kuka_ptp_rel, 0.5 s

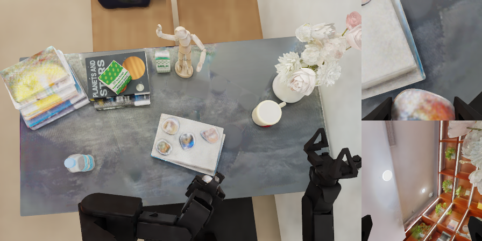R joints 17 17 -13 -107 -119 34 14, 333 -339 295, 79 4 61, 60 6 -79, 100. L joints 32 -21 -97 123 21 61 -68, 239 -21 93, 40 -37 -84, -65 -76 3, 62. Camera 315 70 1002, 16 -2 -99, -10 -100 0

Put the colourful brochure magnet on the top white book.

R: GRIP(99.9)
L: PTP_REL {A1 7.78, A2 -1.83, A3 6.83, A4 -4.34, A5 15.48, A6 -14.82, A7 3.91}
L: GRIP(28.8)
